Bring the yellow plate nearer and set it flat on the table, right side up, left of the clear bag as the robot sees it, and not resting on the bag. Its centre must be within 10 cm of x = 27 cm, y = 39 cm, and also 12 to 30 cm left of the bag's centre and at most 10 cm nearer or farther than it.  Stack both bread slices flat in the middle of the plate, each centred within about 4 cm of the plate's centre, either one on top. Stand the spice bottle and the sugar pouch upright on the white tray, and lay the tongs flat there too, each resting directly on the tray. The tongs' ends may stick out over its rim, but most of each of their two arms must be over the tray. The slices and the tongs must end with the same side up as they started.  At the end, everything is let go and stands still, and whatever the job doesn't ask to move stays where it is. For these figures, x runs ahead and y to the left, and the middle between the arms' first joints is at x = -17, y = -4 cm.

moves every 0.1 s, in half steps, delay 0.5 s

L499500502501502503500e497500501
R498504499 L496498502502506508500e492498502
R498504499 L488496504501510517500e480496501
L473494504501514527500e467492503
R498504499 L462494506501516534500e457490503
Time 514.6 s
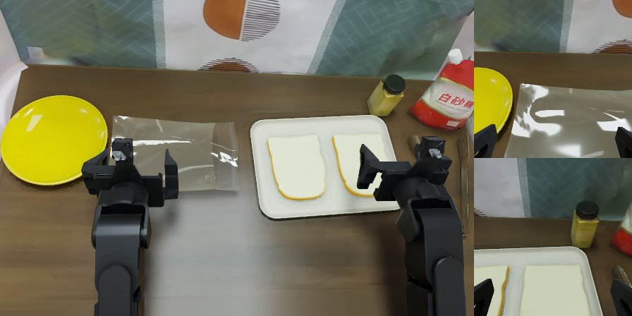C565 R579657333495536593600500506099e597670217 L466662327497540592600500503099e461670210

R500504500 L458498506500520540500e452488504
L456502505498524544500e447484508
L446508503495524544500e442482508
L442514498490524544500e441478507
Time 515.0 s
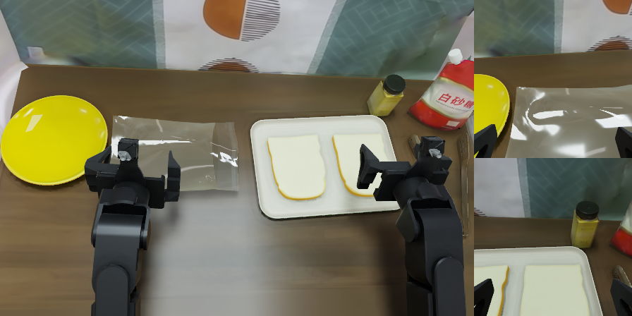C565 R579657333495536593600500506099e597670217 L467661327502539592599510494099e458669210

L435518493487524546500e440476508
L431522488485524545500e441474507
L424522484483522541500e443472506
L422522480479520539500e446472506
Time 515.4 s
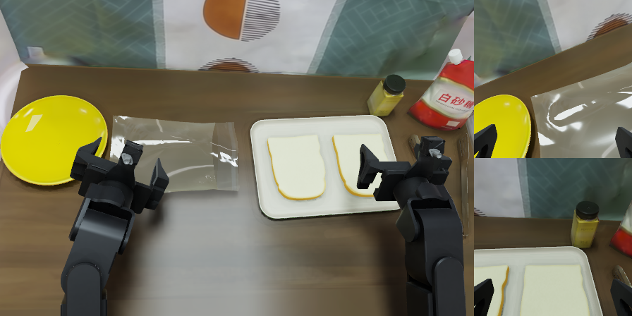C565 R579657333495536593600500506099e597670217 L461661326508541591588540474099e448667210

L419518478479516536500e451472506
L423514476480512530500e456474505
L428510475481510526500e463476505
L439508477482508520500e471480505
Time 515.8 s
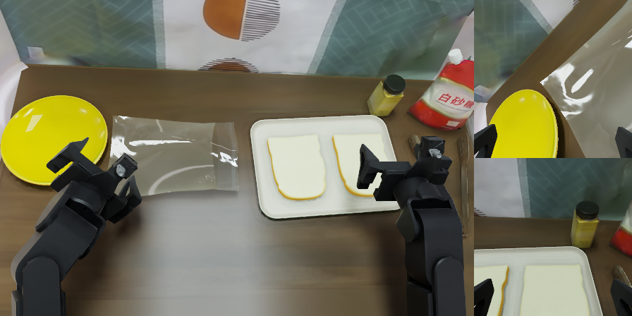C565 R579657333495536593600500506099e597670217 L451667323511554583564561452099e437662210

L449500486488502514500e478484505
L464500493493500510500e486490503
L478500500e495496504
L488498504
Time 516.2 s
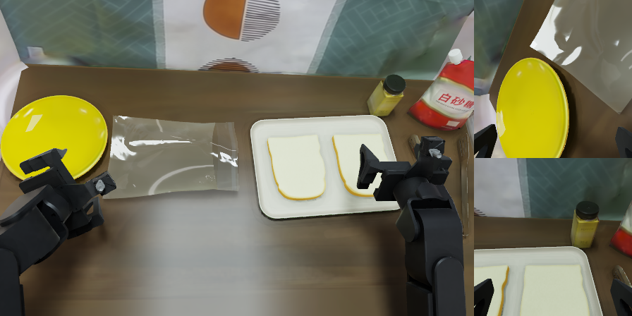C565 R579657333495536593600500506099e597670217 L439671316507569572541564435099e428657210

L488496504
L491498503
L491498503
L491498503
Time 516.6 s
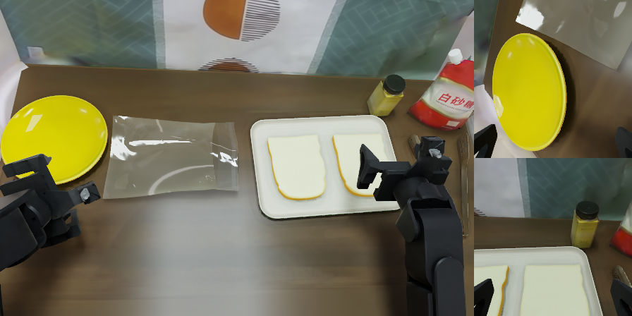C565 R579657333495536593600500506099e597670217 L433672314504573568535563430099e425655211

L492500502
L496500502
hold
hold
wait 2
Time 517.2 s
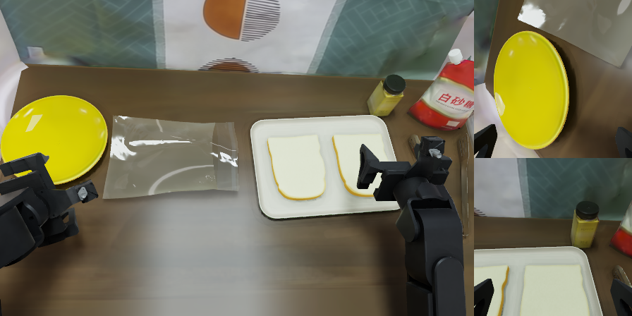C565 R579657333495536593600500506099e597670217 L432671314503573568535563431099e425655211

L498518506500500500460
L498534513500500500460
L505550510496502499460
L508552510496502499468
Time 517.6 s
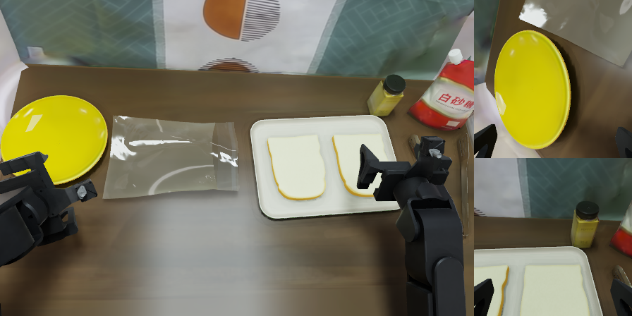C565 R579657333495536593600500506099e597670217 L432671314503573568535563431099e425655211

L505550510496502499483
L504546512496504499495
L505542518
L504534524
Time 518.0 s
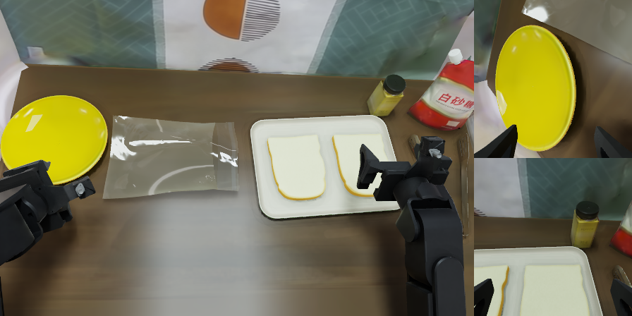C565 R579657333495536593600500506099e597670217 L430675317502572569536564432048e424654212

L507530526
L508530524
L509522515
L510514507498502499490
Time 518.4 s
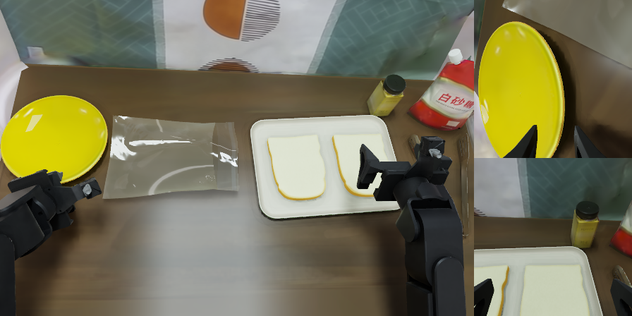C565 R579657333495536593600500506099e597670217 L430683320503573569536563432031e424654214

L509510504498502499490
L512510503498502499475
L512506503498502499480
L512504500498502499492
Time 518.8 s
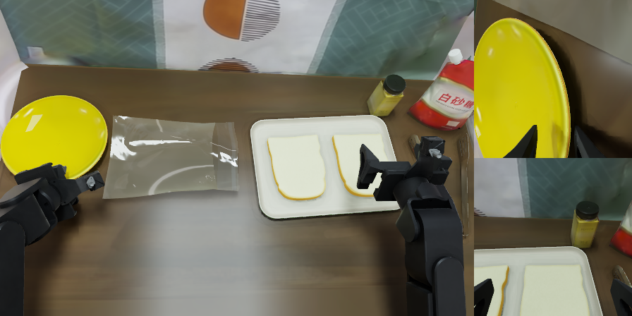C565 R579657333495536593600500506099e597670217 L429687325503573568536563431031e423654217

L512510496497502501493
L513510494497502501493
L512496496512502508493
L511480498526504515493
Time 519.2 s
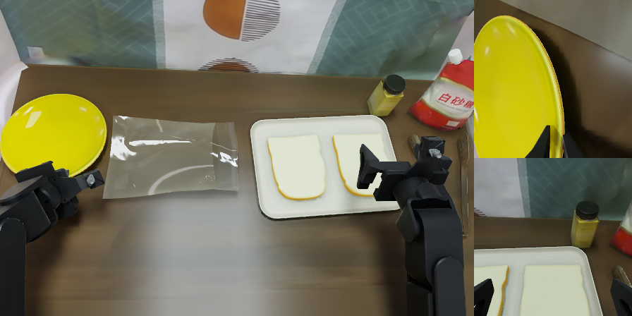C565 R579657333495536593600500506099e597670217 L429687326502572569537564432009e423653218

L518478488528504516494
L517474489530504517500
L517476497521504509500
L521486497507504500500
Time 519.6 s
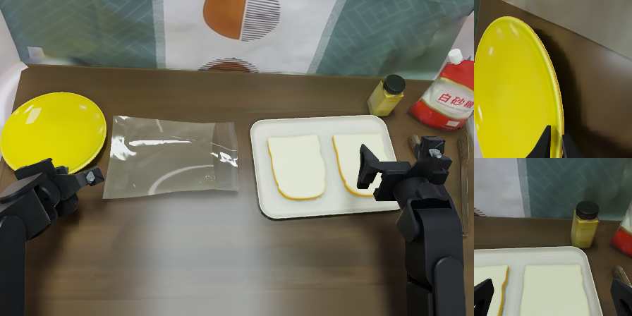C565 R579657333495536593600500506099e597670217 L428686328499569572535568436007e423653217

L517486504506504499497
L516482505506504499497
L514484504
L514484504
